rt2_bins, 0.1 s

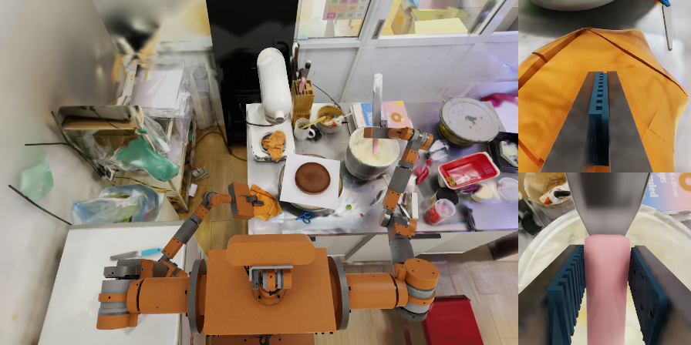R 684 -513 277, 59 -4 -81, -6 -100 0, 25. L 454 1 50, 13 -76 -63, -99 -17 0, 0. Camera -93 27 1368, 48 -2 -88, -2 -100 1

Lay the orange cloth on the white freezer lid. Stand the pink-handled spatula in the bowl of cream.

0 128 128 128 128 128 128 219 128 129 128 128 128 128 255
